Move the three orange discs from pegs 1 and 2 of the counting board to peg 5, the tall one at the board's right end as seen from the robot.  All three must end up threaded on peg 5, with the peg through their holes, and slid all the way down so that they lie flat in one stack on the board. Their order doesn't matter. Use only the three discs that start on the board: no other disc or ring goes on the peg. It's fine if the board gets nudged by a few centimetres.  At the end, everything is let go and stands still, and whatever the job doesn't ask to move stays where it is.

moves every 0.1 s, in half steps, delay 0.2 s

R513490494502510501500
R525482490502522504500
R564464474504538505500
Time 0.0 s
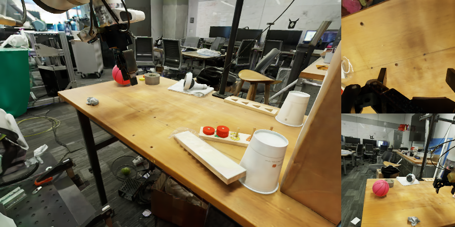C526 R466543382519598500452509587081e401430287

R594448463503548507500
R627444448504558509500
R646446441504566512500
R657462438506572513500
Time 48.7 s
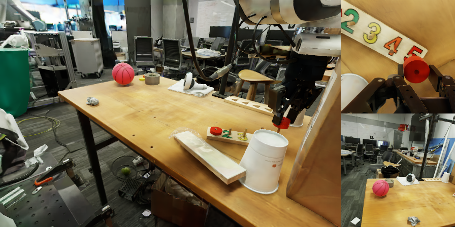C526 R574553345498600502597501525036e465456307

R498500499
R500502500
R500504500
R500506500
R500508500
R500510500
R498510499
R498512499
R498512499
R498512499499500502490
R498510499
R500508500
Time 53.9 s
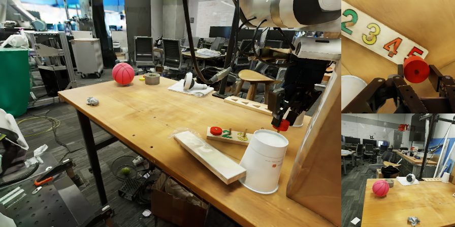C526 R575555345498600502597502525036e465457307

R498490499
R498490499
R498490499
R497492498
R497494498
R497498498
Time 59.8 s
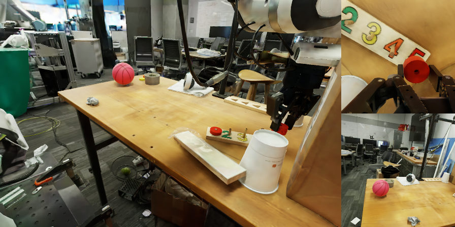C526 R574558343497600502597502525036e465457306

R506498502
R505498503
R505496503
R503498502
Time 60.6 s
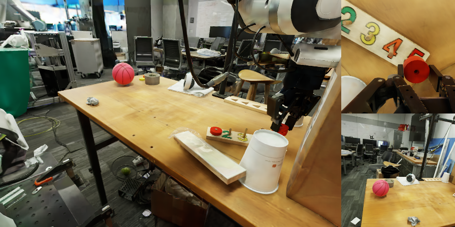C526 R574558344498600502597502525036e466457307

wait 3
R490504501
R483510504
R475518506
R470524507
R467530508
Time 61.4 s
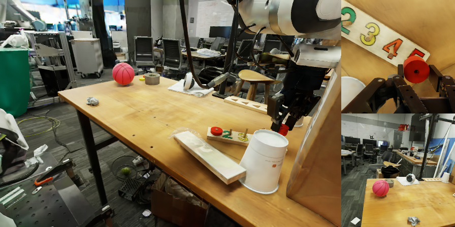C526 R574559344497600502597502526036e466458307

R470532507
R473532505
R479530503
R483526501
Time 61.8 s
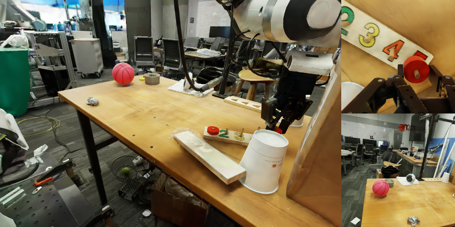C526 R571563345496600501596503527036e466458308

R486522500
R487518501
R489514503
R489508503
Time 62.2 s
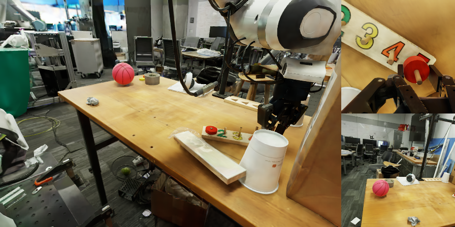C526 R571566345496600501596503527036e466458308

R490506501
R490504501501504498518
R490504501501504498518
R489486503501504498518
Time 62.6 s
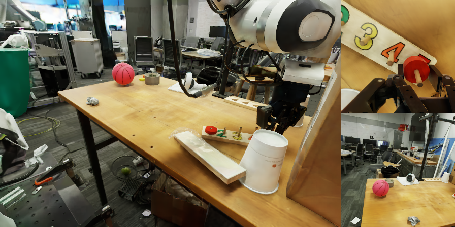C526 R570567345496600501596503527036e466458308

R489468503501504498511
R463434510
R437404514
R387412526500490500500
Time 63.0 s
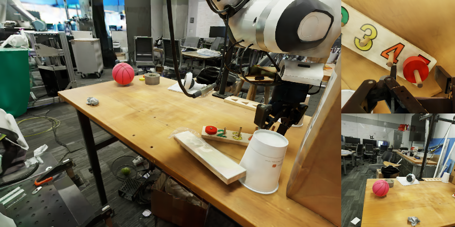C526 R571565346497600502596502526054e464456308

R343430531497476501500
R318464530496458502500
R314490525496444500500
R341508513496436495500
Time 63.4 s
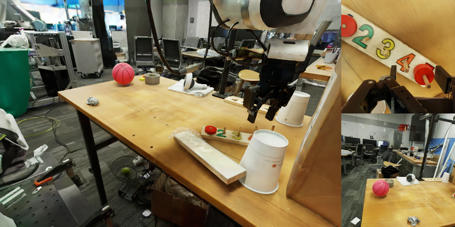C526 R556555353497600502594502534055e455448306

R366514503497432493500
R404512494498438492500
R432508488498444492500
R460500484499462494500
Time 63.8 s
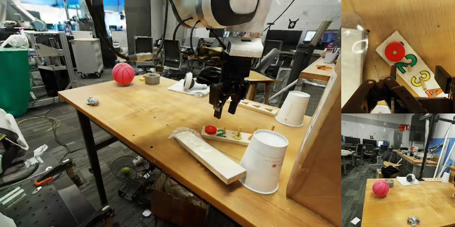C526 R536557359497600500579502561055e444440304

R479494484498476496500
R490492486498488496500
R496490488498492496500
R495490490499494497500
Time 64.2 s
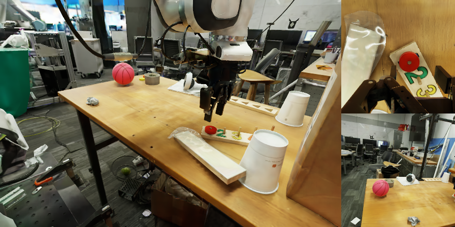C526 R532558358498600500570501572055e441438303

R496490491499494497500
R496492491
R498494492
R499496494
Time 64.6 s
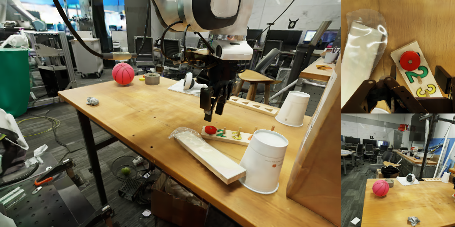C526 R531558357499600500568501574055e440438303

hold
hold
hold
hold
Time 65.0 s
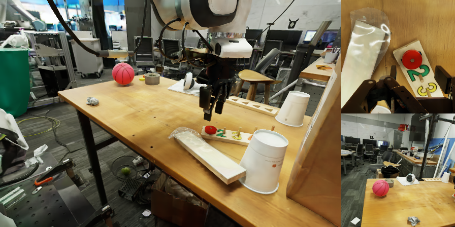C526 R531557357500600499567501574055e439437302

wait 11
R502512501
R502522501
R502534501
R500542500
R498544499
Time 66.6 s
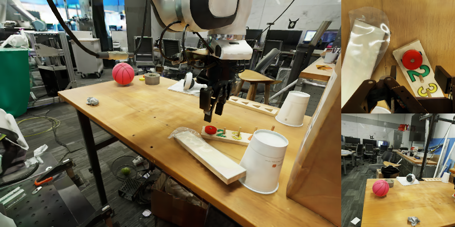C526 R531559357500600500567500574055e440438303

R499542497
R498534496
R498528496
R498522496
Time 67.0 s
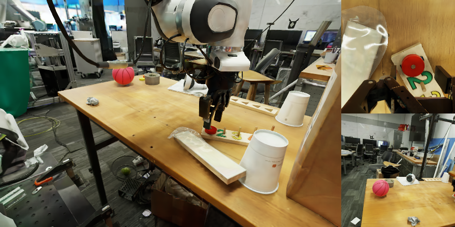C526 R531565357499600500567501574055e443440304

R498518496
R499512494
R497510493
R497506493
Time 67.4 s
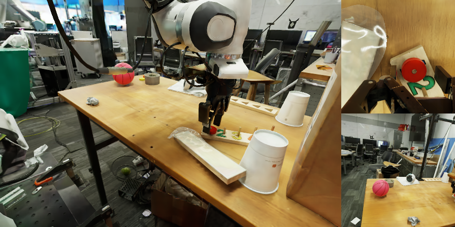C526 R531569357499600500567501574055e444441305

R497502493
R496500495498502499461
R496500495498502499461
R496500495498502499463
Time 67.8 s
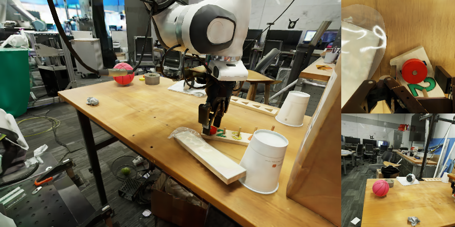C526 R531569357499600500567501574052e445441305

R498500496501502498473
R498500496500502500479
R498500496500502500479
R497500498500502500479
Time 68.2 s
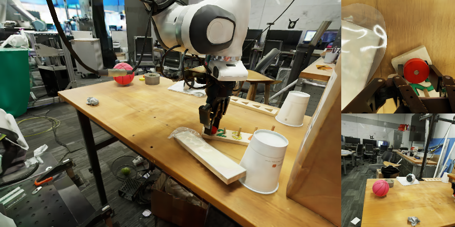C526 R531569357500600500567500574036e445441305

R497500498
R497500498
R497500498
R497500498
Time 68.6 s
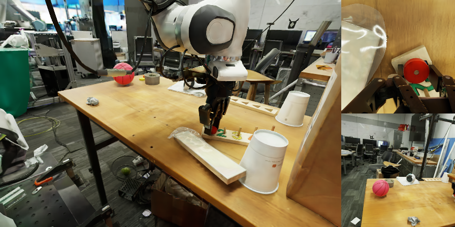C526 R531569357500600500568500574036e444441305

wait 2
R498496499
R498494499
R500488500
R500482500
R499474502
R501468503
R504440500500510500490
R508416498499522502490
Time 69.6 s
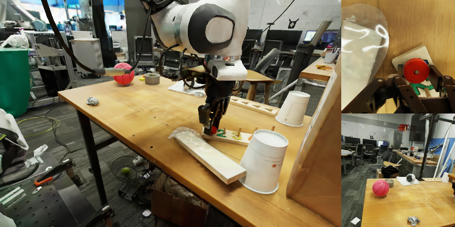C526 R531568356501600500568500573036e443440304

R541402488499538502490
R573396482501548503490
R610420475501556503490
R631448472500560504490
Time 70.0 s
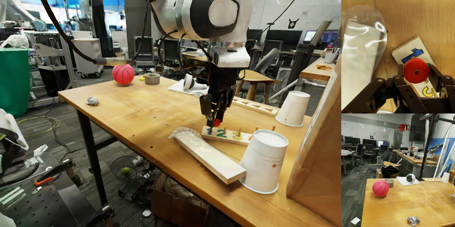C526 R535558354502600500578499562036e441439303

R641482475501556506490
R647506481502552508490
R633520491502536508490
R620526497502522508490
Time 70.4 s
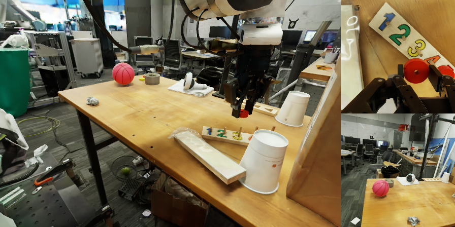C526 R552550346503600499593497537036e446441303

R590522507503510507490
R567518514503506507490
R542510519503502507490
R525502520503500507490
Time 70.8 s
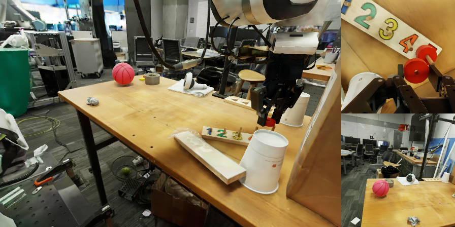C526 R566554343502600498596498529036e456448305

R516496520504500505490
R512494519504500505490
R508496517504500505490
R508496517504500505490
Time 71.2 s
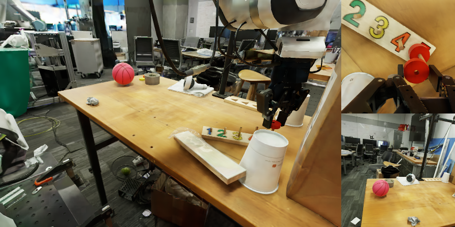C526 R568555343502600498596498528036e459450306

R509496515504500505490
R510496514
R508498510
R506498506
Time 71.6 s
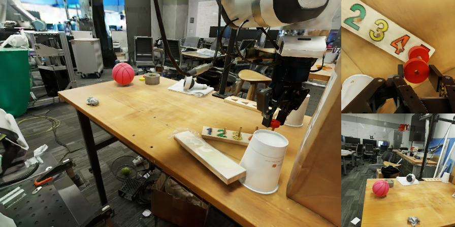C526 R568554344500600499596500527036e460451306

hold
hold
hold
R498500496
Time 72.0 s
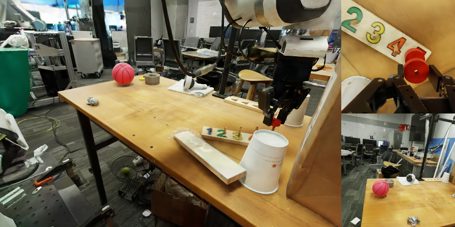C526 R569554346500600499596500528036e461452307

R498500496
R497500498
hold
R496500500
